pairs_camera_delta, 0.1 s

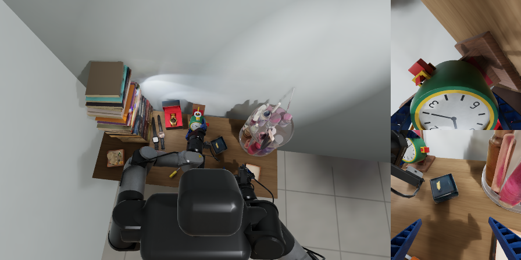R 207 203 1117, -14 -56 81, 99 -11 10, 101. L 12 -38 1229, 13 -72 69, -67 45 59, 95. Camera 1239, 1 -32 -95

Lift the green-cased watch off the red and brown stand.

L: position x=-9 y=-2 z=+1 rotation rx=+0.2 ry=-1.1 rz=+0.0 grip=-13
